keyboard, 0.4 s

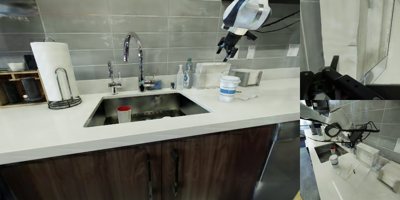R 483 7 867, -9 82 57, 13 58 -81, 88. Camera 231, -1 32 95, 100 4 0

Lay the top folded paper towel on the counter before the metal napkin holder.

-
